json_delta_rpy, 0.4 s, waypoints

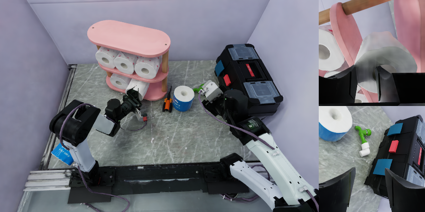R 271 -260 230, 89 11 -44, 38 -70 60, 55. L 399 101 141, 75 -66 -8, 10 24 -97, 28. Camera -155 12 860, 53 -3 -85, -4 -100 1

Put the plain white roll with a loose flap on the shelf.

{"right": {"position": {"x": -0.2, "y": 0.3, "z": 0.0}, "rotation": {"roll": 0.1, "pitch": 0.1, "yaw": 0.3}}, "left": {"position": {"x": 50.9, "y": -18.5, "z": -17.1}, "rotation": {"roll": 0.8, "pitch": 2.3, "yaw": 0.4}, "grip": 0.00}}
